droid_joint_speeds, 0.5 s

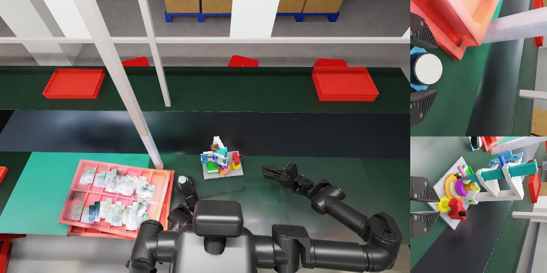R joints -39 -102 71 -124 -68 -6 18, 421 -263 182, 54 65 -53, 77 -64 0, 15. L joints 15 19 -30 -120 30 16 68, 410 191 30, 76 41 -50, 47 -89 -1, 66. Camera -89 12 1319, 53 3 -85, 3 -100 -2

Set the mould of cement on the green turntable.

[0.00, 0.00, 0.00, 0.00, 0.00, 0.00, 0.00, 0.85, -0.01, 0.01, -0.01, 0.00, 0.03, -0.01, 0.02, 0.85]
